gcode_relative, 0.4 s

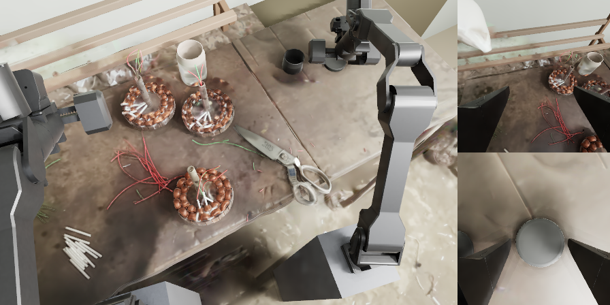R 515 -416 15, 35 -11 -93, -31 -95 0, 78. L 357 258 287, 78 1 -63, 0 -100 -1, 86. Camera -15 56 763, 41 -11 -91, -28 -96 0

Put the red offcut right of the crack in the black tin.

T1 G91 G1 X-25.2 Y11.8 Z41.5 A0.3 B1.1 C1.6 S77.8
